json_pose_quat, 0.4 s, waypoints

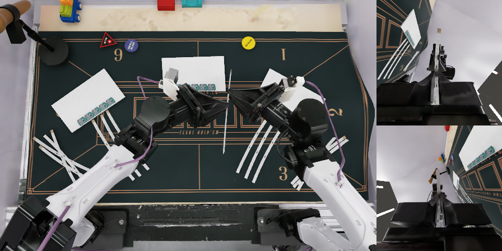R 369 -110 211, 72 64 -27, -37 3 -93, 8. L 334 -73 226, 46 -86 -24, 40 -4 92, 9. Camera 209 17 813, 12 -1 -99, -1 -100 1
{"right": {"position": [0.369, -0.110, 0.211], "rotation": [0.581, -0.674, 0.423, -0.170], "gripper": 0.008}, "left": {"position": [0.334, -0.073, 0.226], "rotation": [0.616, 0.719, 0.317, 0.045], "gripper": 0.009}}

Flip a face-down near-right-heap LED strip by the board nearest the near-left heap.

{"right": {"position": [0.369, -0.109, 0.211], "gripper": 0.030}, "left": {"position": [0.335, -0.073, 0.227], "rotation": [0.621, 0.717, 0.314, 0.048], "gripper": 0.001}}
